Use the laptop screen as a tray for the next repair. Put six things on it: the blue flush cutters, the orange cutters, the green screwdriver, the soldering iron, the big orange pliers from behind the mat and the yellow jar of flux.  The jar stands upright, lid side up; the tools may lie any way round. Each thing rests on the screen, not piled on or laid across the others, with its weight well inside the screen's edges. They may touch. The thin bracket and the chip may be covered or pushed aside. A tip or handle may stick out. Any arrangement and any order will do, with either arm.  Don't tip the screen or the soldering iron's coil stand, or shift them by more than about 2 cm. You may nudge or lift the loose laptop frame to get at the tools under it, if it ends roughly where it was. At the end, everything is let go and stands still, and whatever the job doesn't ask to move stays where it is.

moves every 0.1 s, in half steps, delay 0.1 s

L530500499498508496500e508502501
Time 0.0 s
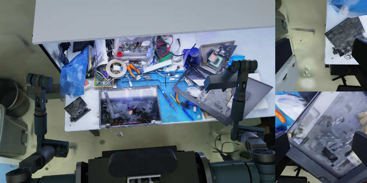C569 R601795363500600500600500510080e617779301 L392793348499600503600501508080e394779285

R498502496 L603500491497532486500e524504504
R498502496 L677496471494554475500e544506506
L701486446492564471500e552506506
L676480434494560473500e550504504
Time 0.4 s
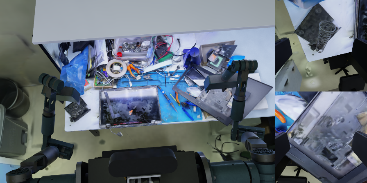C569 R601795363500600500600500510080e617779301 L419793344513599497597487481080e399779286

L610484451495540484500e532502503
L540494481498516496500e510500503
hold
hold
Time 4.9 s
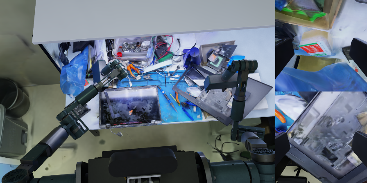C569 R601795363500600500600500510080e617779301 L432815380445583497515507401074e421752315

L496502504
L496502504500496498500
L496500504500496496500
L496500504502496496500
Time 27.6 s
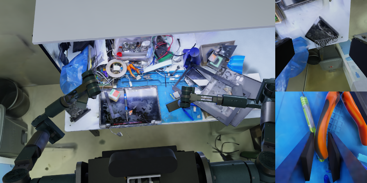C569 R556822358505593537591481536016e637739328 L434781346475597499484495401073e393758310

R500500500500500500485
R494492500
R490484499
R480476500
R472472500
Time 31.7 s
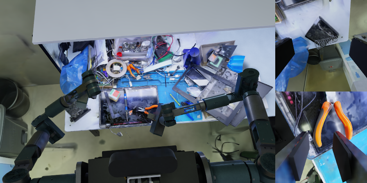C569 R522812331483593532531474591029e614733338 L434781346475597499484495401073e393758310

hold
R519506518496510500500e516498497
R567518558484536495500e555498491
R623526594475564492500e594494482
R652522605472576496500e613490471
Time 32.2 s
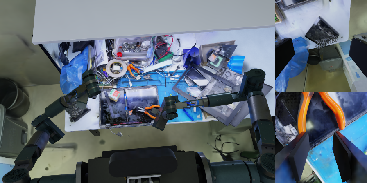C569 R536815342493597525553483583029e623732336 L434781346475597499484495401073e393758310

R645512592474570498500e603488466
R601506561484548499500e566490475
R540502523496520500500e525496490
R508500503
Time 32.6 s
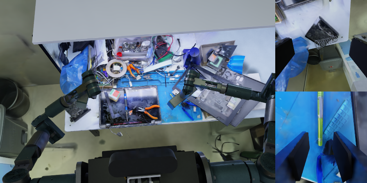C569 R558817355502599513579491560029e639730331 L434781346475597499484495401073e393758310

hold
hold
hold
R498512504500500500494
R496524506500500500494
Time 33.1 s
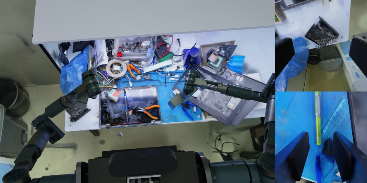C569 R557817355501599513579491560028e639730331 L434781346475597499484495401073e393758310

R496526504
R496526504
R496526504
R496526504
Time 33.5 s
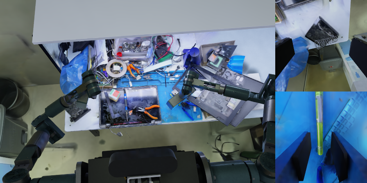C569 R556823357501599513580491560025e637733331 L434781346475597499484495401073e393758310

R498514502498498500476
R498500500498498500476
R500500502500500500493
R500502500500500500493
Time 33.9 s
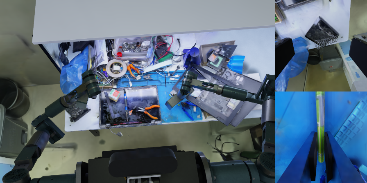C569 R554825357500599512579492561008e636734331 L434781346475597499484495401073e393758310

R502502500500500500493
R488480499
R476460498
R452446496
R430434496
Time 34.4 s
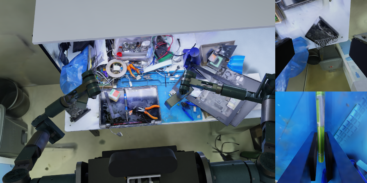C569 R552820356502599512579492560008e634733332 L434781346475597499484495401073e393758310

R454460498
R484490501
hold
hold
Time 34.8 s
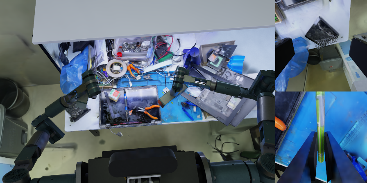C569 R544812356500599512579492561008e625732335 L434781346475597499484495401073e393758310

hold
R491500507502502500493e492504501
R462500525506510502493e466518503
R426500542508520505493e429534504
R396498548507528507494e398546500
R376500542505536506494e374552492
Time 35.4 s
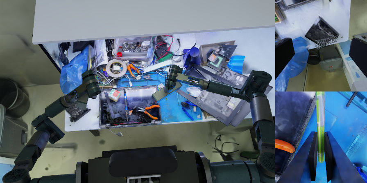C569 R534813363501599517586491551008e616736335 L434781346475597499484495401073e393758310

R372506523501540506493e361552478
R374510496496542506493e358548464
R384516468488542503493e359540454
R400520448484538501494e372528447
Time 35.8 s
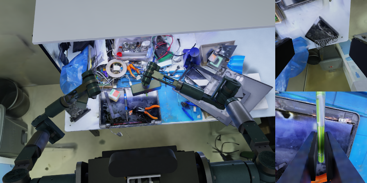C569 R506815367504599515598494517008e585747329 L434781346475597499484495401073e393758310

R419520435484530497493e394518449
R441514439486522497494e419508457
R465508459490512499494e454504474
R485504483e481500490
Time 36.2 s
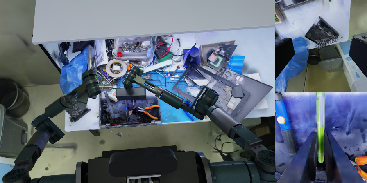C569 R493818355507600504600493500008e568750321 L434781346475597499484495401073e393758310

R496500496
hold
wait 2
R502510502
R502518502
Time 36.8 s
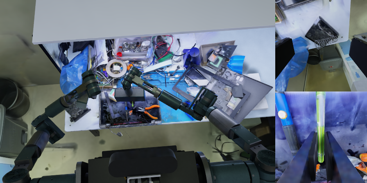C569 R493818355507600504600493499008e566750320 L434781346475597499484495401073e393758310

R502520502
R502516502
R502506500500500498514
R500500500500500498513
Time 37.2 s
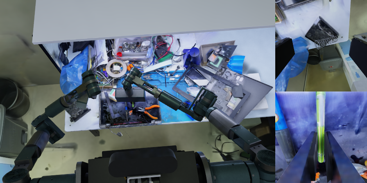C569 R493822355508600504600492499016e566751320 L434781346475597499484495401073e393758310

hold
hold
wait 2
R500480500
R500460500
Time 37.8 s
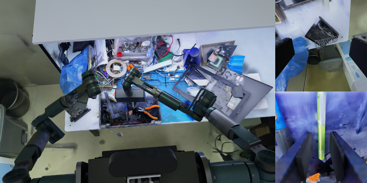C569 R493822355509600504600491499021e566750320 L434781346475597499484495401073e393758310

R498460502500500500515
R498466502500500500515
R500482500e505486512
R500496502e505490508
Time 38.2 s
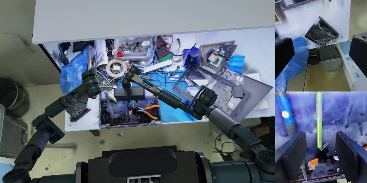C569 R493814354509600503600491500036e566748321 L434781346475597499484495401073e393758310

hold
hold
hold
R501498508504498502500e508500505
R511492533512492503500e527496516
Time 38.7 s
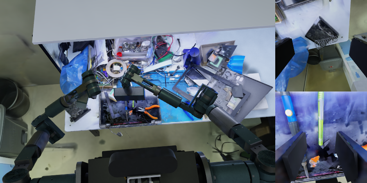C569 R493814355508600504600492500036e567747323 L434781346475597499484495401073e393758310

R527484560522486504500e549486532
R542478574530480504500e577476545
R560478577534472501500e598466552
R577480565534464499500e616452552
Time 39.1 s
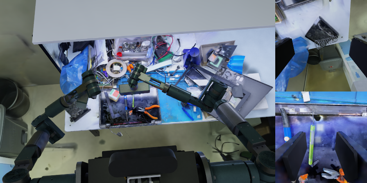C569 R499810367503597522599495512036e580743330 L434781346475597499484495401073e393758310

R599488540528460496500e632440549
R624504510519460492500e641428538
R642518478509462489500e643420524
R657526447499466486500e640414508
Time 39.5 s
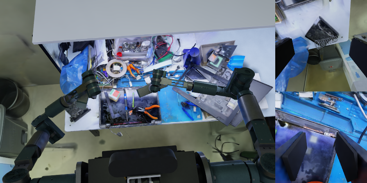C569 R520809372495592539591488540036e607730338 L434781346475597499484495401073e393758310

R669534418491472487500e633416491
R663530403485478491500e624420478
R649524392481486490500e605432471
R619514400482492495500e583446469
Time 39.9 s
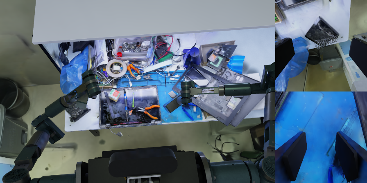C569 R557816350495596528579486560036e636712336 L434781346475597499484495401073e393758310

R587508417484496497500e560460473
R550502450490498497500e536476483
R519500484e513492493
R504500498
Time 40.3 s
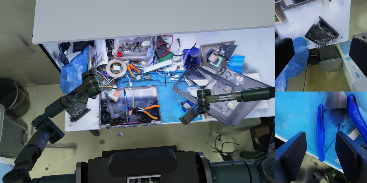C569 R569818338497598520577490562036e646706332 L434781346475597499484495401073e393758310

hold
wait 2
R500510502500500500495
R500522506500500500495
R500524506
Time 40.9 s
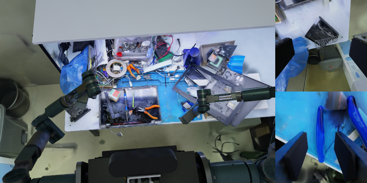C569 R569819339496598521578490562033e646706332 L434781346475597499484495401073e393758310

R498520502
R498518502
R500516504
R500514502
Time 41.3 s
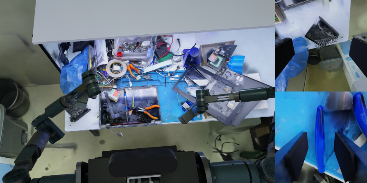C569 R569823340496598520578490562033e645708333 L434781346475597499484495401073e393758310

R500508500e492494505
R500502500500502500468e492490505
R500500502500502500468
R500500500500500500488
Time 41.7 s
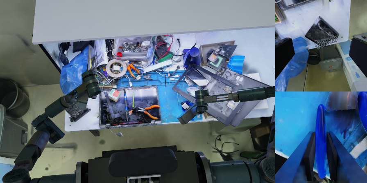C569 R568824340496598520578490562013e644708333 L434781346475597499484495401073e393758310

R500500500500500500488
R500500500500500500488
R496492498
R492484495
R483478489
R475474484
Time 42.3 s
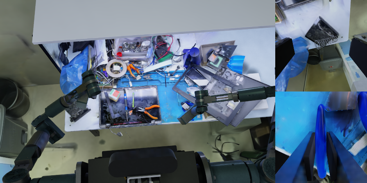C569 R568823339497598520578490562013e643708334 L434781346475597499484495401073e393758310

R485484491
R496496500
hold
hold
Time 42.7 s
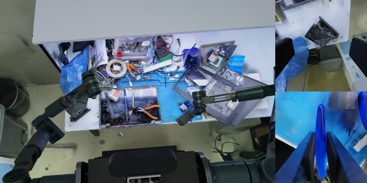C569 R565820337496598520578490562013e640707335 L434781346475597499484495401073e393758310

hold
R491500509500502500490e494502503
R469500534504510502490e473510512
R437500561508522505490e446518522
R409498577508530505490e419528527
R385492581507536509490e401534528
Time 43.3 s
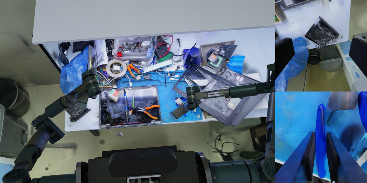C569 R556819347497597524585489552013e633709338 L434781346475597499484495401073e393758310

R365488575505542512490e390536523
R357484558501544514490e382538516
R358482538499542514490e383536506
R370484519495540514490e392532499
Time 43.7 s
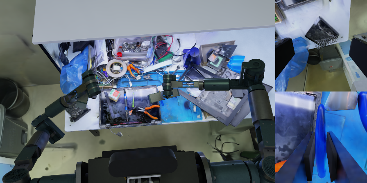C569 R524816364497596528599498517013e608717342 L434781346475597499484495401073e393758310

R389486503493536511490e406526492
R416488495493528507490e429518490
R448494494496516506490e456510492
R480498496e486504497
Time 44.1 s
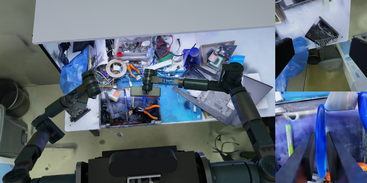C569 R506813363496597524600505496013e592722341 L434781346475597499484495401073e393758310

hold
hold
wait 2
R502512502
R502524502
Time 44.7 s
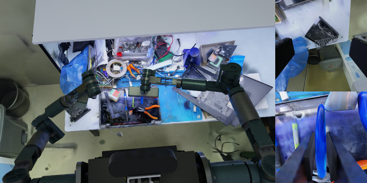C569 R506814363496597524600505495013e591722340 L434781346475597499484495401073e393758310

R502526500
R502524498
R500522498
R500520500
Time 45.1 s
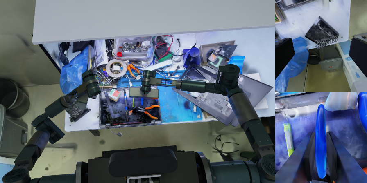C569 R506819363496597523600505494013e591725340 L434781346475597499484495401073e393758310

R502516500
R502506500500498500514
R500500500500498498513
hold
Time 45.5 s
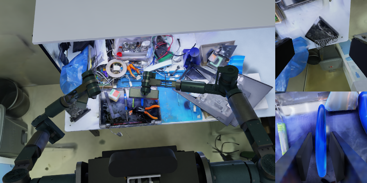C569 R506821364496597523600505495027e591726339 L434781346475597499484495401073e393758310

hold
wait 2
R500480498
R500462496
R500460500500500502505
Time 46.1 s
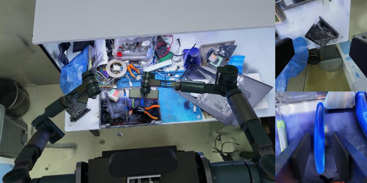C569 R506818362497597523600504496027e591725340 L434781346475597499484495401073e393758310

R500466500500500502505
R500482500
R500494500
hold
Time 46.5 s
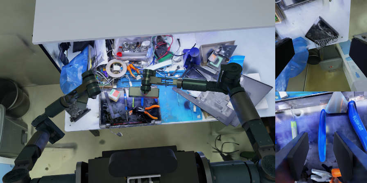C569 R506814362496597523600505496031e592722341 L434781346475597499484495401073e393758310

Re500510498
Re500510498
hold
hold
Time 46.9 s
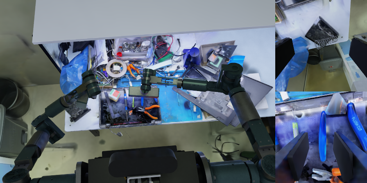C569 R506813363496597523600506495031e592723340 L434781346475597499484495401073e393758310

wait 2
R496500506502498498500e494502500
R488502521506490497500e484500499
R477500536510478495500e474498496
R470498550515470491500e464498495
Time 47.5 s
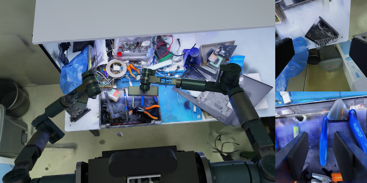C569 R505813366496596526600503501031e590723340 L434781346475597499484495401073e393758310

R463496561519464488500e456496492
R460494565519460486500e451496490
R462490565520460482500e451496488
R465486563522462480500e451496486
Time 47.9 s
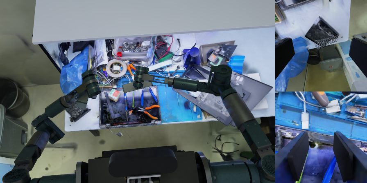C569 R496812382497591540594488533031e580722338 L434781346475597499484495401073e393758310

R465484555520464482500e455494486
R472486546515470483500e463494487
R479488532511478487500e471496490
R488492519507488491500e483498493
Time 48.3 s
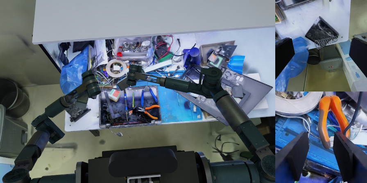C569 R491810391498586550582473550031e572721336 L434781346475597499484495401073e393758310

R495496508e492500497
hold
hold
hold
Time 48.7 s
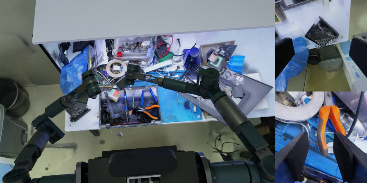C569 R490809393498585552580469552031e570721335 L434781346475597499484495401073e393758310

hold
R506512499
R510522497500496502500
R510526495
R508516499
R503514506e502526494
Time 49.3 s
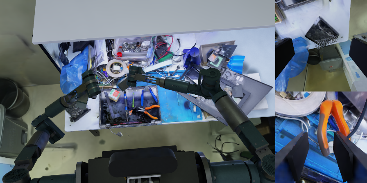C569 R491812392497585552579470554031e572723335 L434781346475597499484495401073e393758310

R501520512e499532492
R499528510
R499526512
R499516508
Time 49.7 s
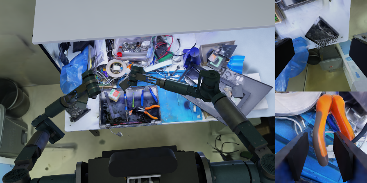C569 R492817396497585553579470553031e572727334 L434781346475597499484495401073e393758310

R500506502500500500470
R500502500500500500470
R500500500500500500484
R500500500500500500484
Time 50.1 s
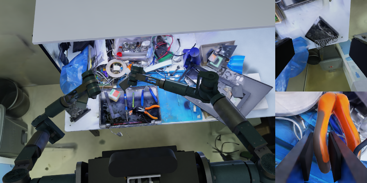C569 R492818396497585553579469554017e571728333 L434781346475597499484495401073e393758310

R500500500500500500484
R507500491
R514500479
R514500477e528518504
R516500479e530522502
R516504475
